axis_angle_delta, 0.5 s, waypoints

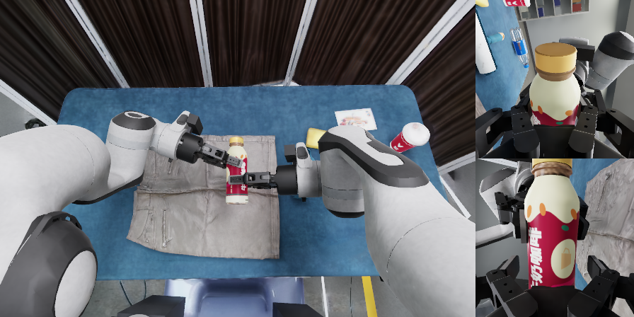R 426 -9 215, -2 96 -26, 15 -26 -95, 85. L 471 -7 223, -29 -96 -4, -13 0 99, 51. Camera 256 -17 861, 34 1 -94, 5 -100 1

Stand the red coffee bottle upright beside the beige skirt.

right position: 0.2 -8.4 1.2; rotation: -1.00 0.10 0.00 2.8; gripper: 8.5
left position: -0.2 2.9 -0.5; rotation: -0.03 -0.99 0.16 5.2; gripper: 1.1
